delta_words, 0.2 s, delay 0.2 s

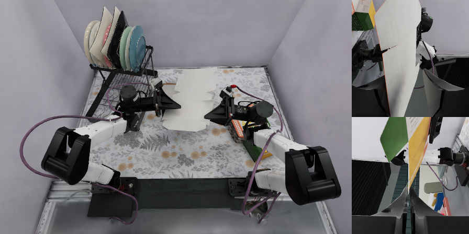R 103 559 340, -99 -10 13, -10 100 0, 2. L -3 570 381, 100 -2 9, -2 -100 2, 38. Camera 849, -2 86 52, 100 2 0

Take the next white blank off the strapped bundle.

R right 0 close 2 L up 10 ccw 1 close 18
